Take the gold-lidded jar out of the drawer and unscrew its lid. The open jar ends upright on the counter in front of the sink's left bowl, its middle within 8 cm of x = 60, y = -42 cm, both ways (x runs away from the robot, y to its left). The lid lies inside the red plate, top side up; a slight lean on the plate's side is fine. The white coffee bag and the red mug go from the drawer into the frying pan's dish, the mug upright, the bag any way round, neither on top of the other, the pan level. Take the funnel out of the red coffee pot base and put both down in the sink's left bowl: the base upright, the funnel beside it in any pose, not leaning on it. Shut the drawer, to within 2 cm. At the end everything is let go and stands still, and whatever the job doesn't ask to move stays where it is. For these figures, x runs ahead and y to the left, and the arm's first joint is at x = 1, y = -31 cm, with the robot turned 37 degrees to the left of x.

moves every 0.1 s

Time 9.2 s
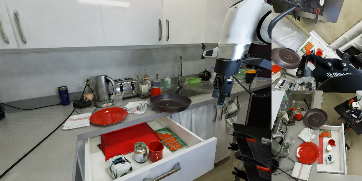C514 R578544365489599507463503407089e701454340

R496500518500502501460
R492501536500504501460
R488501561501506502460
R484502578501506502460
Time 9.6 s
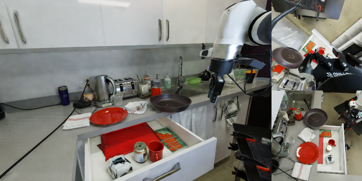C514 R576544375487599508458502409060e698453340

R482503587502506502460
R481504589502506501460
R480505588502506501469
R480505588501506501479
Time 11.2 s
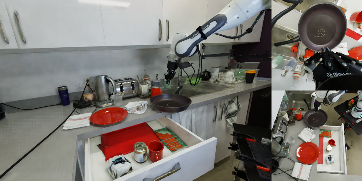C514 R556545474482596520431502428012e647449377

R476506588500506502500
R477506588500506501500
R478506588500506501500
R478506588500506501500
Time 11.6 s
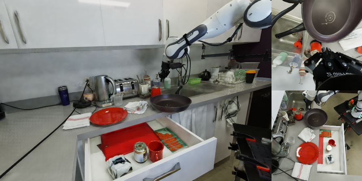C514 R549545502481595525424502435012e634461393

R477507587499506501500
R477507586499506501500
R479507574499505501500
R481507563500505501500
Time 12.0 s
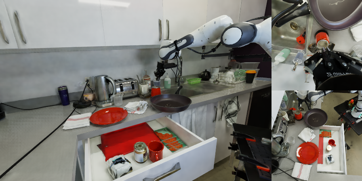C514 R545546526481594527420501440012e626477408

R485507540500503501500
R489505522
R493503509
R496501502
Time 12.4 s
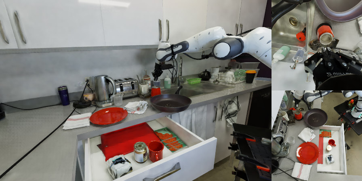C514 R542547534481594529420502441012e623489415

R500500499497502500500
R502501498497502500500
R502502499
R502503499
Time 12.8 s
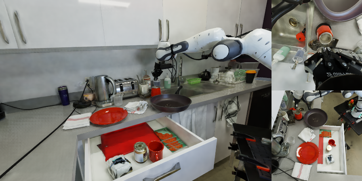C514 R541547534481594528419501442012e622490416

R501503499
R501502499
hold
hold
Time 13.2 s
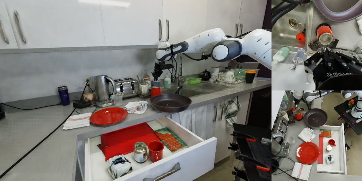C514 R541548534481594527419501442012e622491416

hold
R499507492499499499500
R498514486498498498500
R497524485498498498500
R498531487498498498500
R499533491
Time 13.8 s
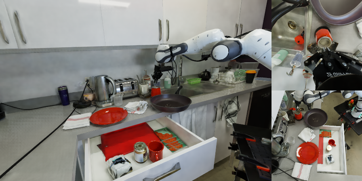C514 R541554530483596524419500441012e621491415

R499534496
R499533498
R499533497
R498522497
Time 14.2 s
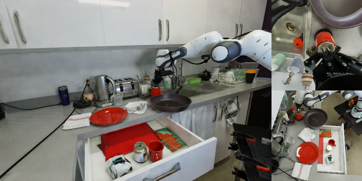C514 R542564530484596523419501442012e621492416

R497512497
R497504497502498502500
R496500498502498502500
R497499497
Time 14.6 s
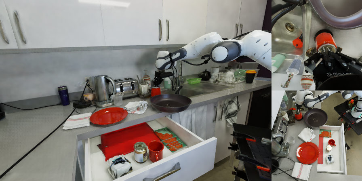C514 R542566530484596524419501442012e621492416

R497499497
R498500496
R500499496
R501499496500499500540
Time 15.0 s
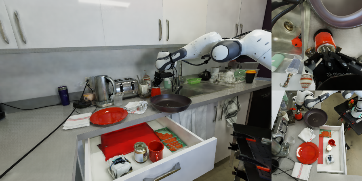C514 R541566530482595525419500441013e621491415

R502498497500499500540
R501499499500499500540
R501500500500500500530
R500501500500500500525
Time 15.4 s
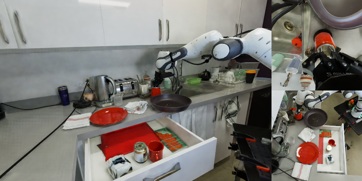C514 R541566529482595525420500440030e621490414

R500502501500500499524
R500501501500500499524
R500501501500500500524
R500492501500500500524
R500484500500500500524
R501476500500500499524
R501471499500500499524
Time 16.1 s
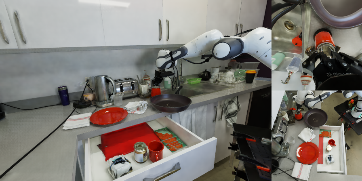C514 R541563529481595525420500440030e621489414

R502468498499500499524
R502465499499500499524
R503458499499500499524
R504452499499500498524
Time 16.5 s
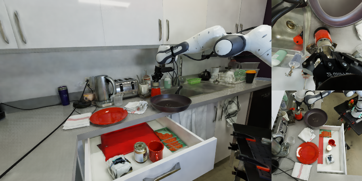C514 R541552528481595525420500440030e623486413

R505451500499501498524
R505453501500501498524
R505469503500501498524
R505484504500501498524
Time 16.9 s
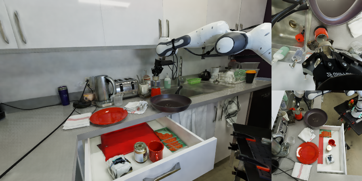C514 R541539527480595525420499439030e623484412

R505495504500502498524
R505500505500502498524
R505501505500502498524
R505501505500502498524
R504500505500501498524
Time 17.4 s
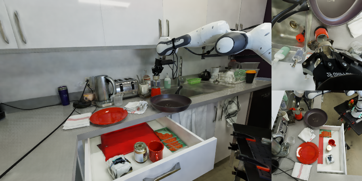C514 R542539527481595524420499440030e624484412

R502500504500501498524
R500500504501501499524
R498501503501501500524
R498501502500501500524
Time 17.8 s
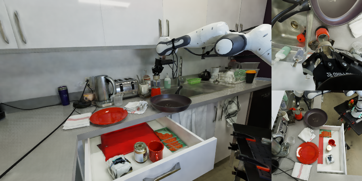C514 R542539528482595525420501440030e623485413

R499500501500501500524
R499500500500501500524
R500499499500500500524
R500499499500500500524
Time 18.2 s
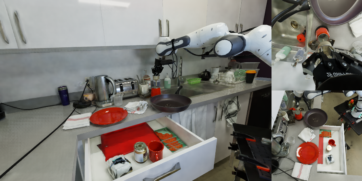C514 R542539528483595525420501441030e623486413

R500499499500500500524
R501500498500500500524
R501500498500500500524
R501500498500500500524
R501500498500500500524
R501500498500500500524
R501500498500500500524
R501500498500500500524
R500500498500500500524
R500499499500500500524
R500499499500500500524
R500499499500500500524
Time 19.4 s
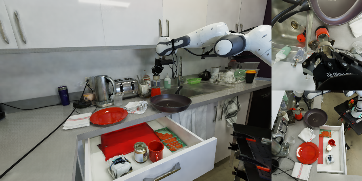C514 R542539528483595525420501441030e623486413

R500499499500500500524
R499500500500500500524
R499500500500500500524
R499500501500500500524
R500501501500500500524
R500501501500500500524
R507495505500501500524
R514490509500501501524
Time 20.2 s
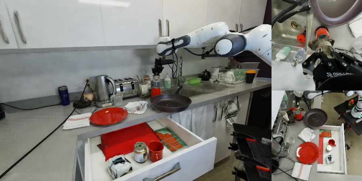C514 R542539528483595525419501441030e623485413

R528494517500503501524
R540500524500505501524
R551515530500506501524
R555526533500507502524
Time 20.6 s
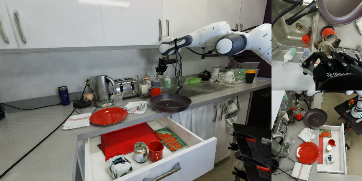C514 R554539536485595527416502446030e627484415

R556535534500507503524
R555539532500506503524
R553540531500506503524
R552540530500505504524
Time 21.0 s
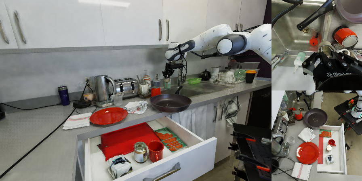C514 R573551546488595528411502455030e632484418

R551541530500505504524
R551543531499505504524
R551544530499504503524
R551544530499504503524
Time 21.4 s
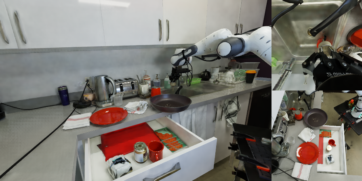C514 R589562553489596527407500462030e637487422

R552545528499503503524
R553545526498502503524
R554545522496501502524
R554545519495500502524
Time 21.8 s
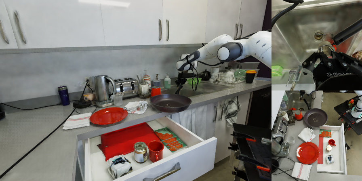C514 R610578559492597524405500468030e643493428

R551546511494497501524
R549548502492495500524
R543549488490493499524
R537550478489492498524
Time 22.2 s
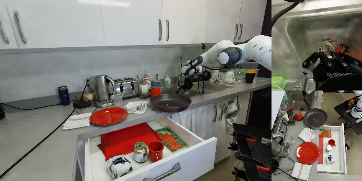C514 R627592558496599516406501467030e648498432

R525547476490492498524
R517545476492492498524
R509541483495494499524
R505539490498495500524
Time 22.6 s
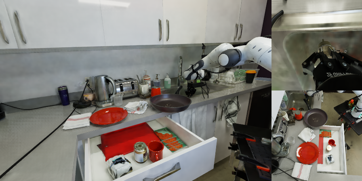C514 R633606550498600507407501463030e649501433

R503535497500496500524
R501533501501496501524
R499523504501497501524
R498513506502497502524
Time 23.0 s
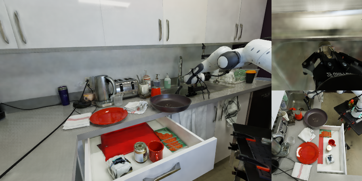C514 R634614548499600506407501462030e649504434

R498506507502497502524
R497502508502497502524
R497501507502497502488
R497500507502497502488
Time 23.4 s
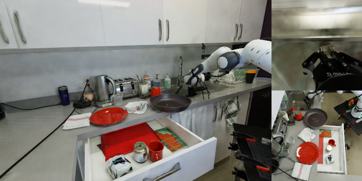C514 R634615549499600507408502461030e649504434

R498500506501498502488
R499500505
R499499504
R499499504
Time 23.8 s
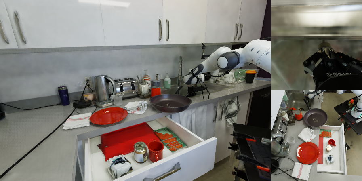C514 R634615549499600507408502461018e649504434

R499500503
R499500503
R499500503
R499500503
R499500503
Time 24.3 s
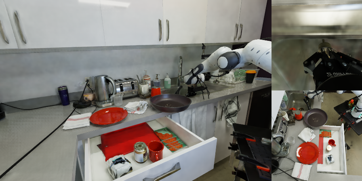C514 R634614549498600508408501460018e649504434

R499501502
R499502501
R499502500
R499502499
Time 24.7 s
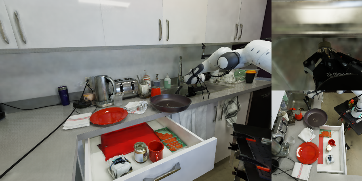C514 R634614550497600508408500460018e649505434

hold
hold
hold
hold
R488500494498499504500
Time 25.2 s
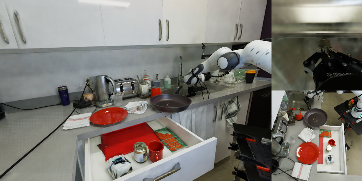C514 R633615550496600508408500460018e649505434

R476501490496499508500
R467501486495499512500
R463500485494499514500
R467495487494499513500
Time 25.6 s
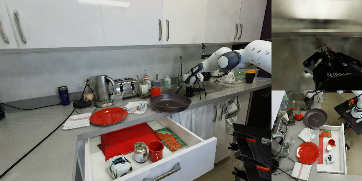C514 R623615546485599502410487459018e650505434

R472491490495499511500
R484481497497499507500
R492474502499499504500
R498478502
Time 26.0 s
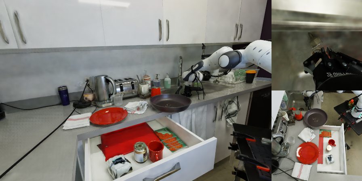C514 R617611545477597499411479459018e651505434

R501484500
R502491497
R502496496
R502497496
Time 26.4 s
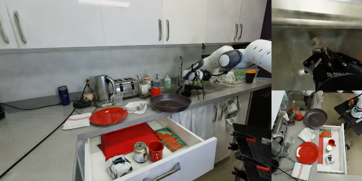C514 R617609546476597499412478459018e651504434

R502497496
R502497496
R501498496
R501499496
R501499497
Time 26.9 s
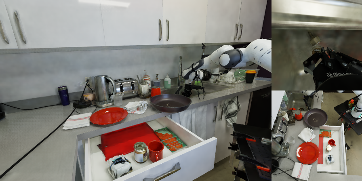C514 R617608545476597499412478459018e651503434

hold
hold
hold
hold
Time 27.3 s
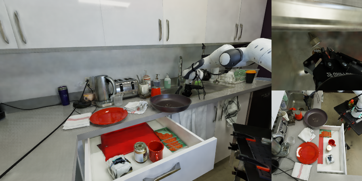C514 R618608545476597498412478459018e652503434

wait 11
R502496519502503502494
R505491536504506504494
R500480547507508506495
R495473550508510507500
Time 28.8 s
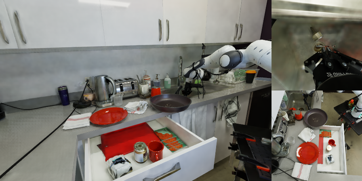C514 R619603553474596506411478460012e653505435

R480461538508509506500
R467451526509508504500
R455444511509506502500
R449439498508504500500
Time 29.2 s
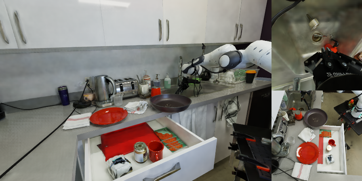C514 R611588563470594518410478462012e651504434

R447439485507502498500
R449441476506501497500
R453447469505500495500
R455451466504499494500
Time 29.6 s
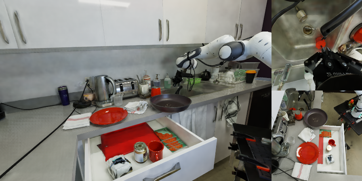C514 R592569559468592525411481458012e644492428

R455456463504498493500
R453459463505498493500
R450466462505497493500
R447471462505496493500
